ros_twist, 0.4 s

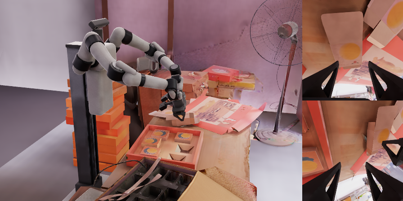R 503 -18 119, 15 42 -90, -19 90 39, 58. L 458 141 94, 17 17 -97, -21 97 13, 72. Camera 906 -1661 824, -32 88 -34, 94 34 0

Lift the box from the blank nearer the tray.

right_twist: {linear: {x: -0.002, y: 0.003, z: 0.000}, angular: {x: 0.02, y: 0.01, z: 0.01}}
right_gripper: {position: 0.060}
left_twist: {linear: {x: 0.000, y: -0.018, z: -0.005}, angular: {x: 0.11, y: 0.05, z: -0.01}}
left_gripper: {position: 0.090}
